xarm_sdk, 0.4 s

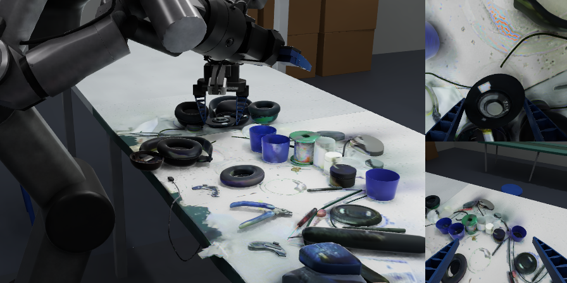R 349 -283 278, 84 34 -42, 41 -91 8, 101. L 405 123 46, -2 -7 -100, -90 44 -1, 76. Camera -140 -1176 513, 35 87 -35, 93 -37 0
right.set_servo_cartesian([348.7, -282.5, 278.4, 169.1, -64.5, 33.9])
right.set_gripper_position(850)
left.set_servo_cartesian([404.9, 122.7, 46.4, -179.3, -4.5, -116.2])
left.set_gripper_position(642)

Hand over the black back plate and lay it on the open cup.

right.set_servo_cartesian([339.3, -219.9, 256.3, 124.5, -68.6, 94.5])
left.set_servo_cartesian([397.3, 115.8, 104.7, -180.3, -27.9, -106.8])
left.set_gripper_position(539)
